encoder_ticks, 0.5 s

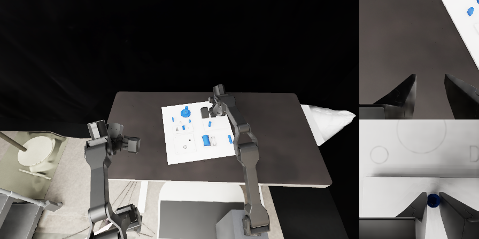R joints 11 145 130 -52 0 1, 570 -138 46, 38 8 -92, 18 -98 0, 9. L joints 19 67 59 -44 18 21, 309 301 209, 66 -10 -75, -14 -99 0, 27. Camera -95 24 945, 57 4 -82, 3 -100 -3
2176,3700,3528,1454,2046,2054,9,2267,2805,2720,1545,2250,2285,27

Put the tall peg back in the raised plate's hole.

2175,3661,3445,1530,2044,2054,2,2267,2805,2720,1545,2250,2285,27
